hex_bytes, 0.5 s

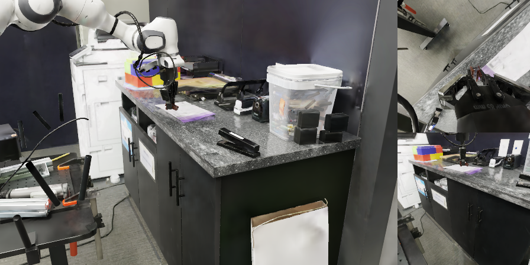R -115 398 1437, 3 100 4, 30 -5 95, 26. Camera 579, 0 34 94, 100 0 0

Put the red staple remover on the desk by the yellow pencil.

A4963C7938188715DEFEA
